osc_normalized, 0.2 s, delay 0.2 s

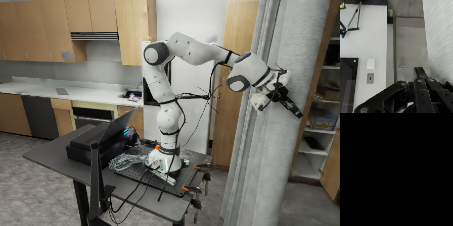R -587 -6 468, -72 -20 -67, 25 -97 2, 0. Camera -425 909 763, 40 -85 -35, -90 -43 0

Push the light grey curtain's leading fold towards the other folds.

[0.030, -0.171, -0.003, 0.003, 0.000, 0.027, 1.00]
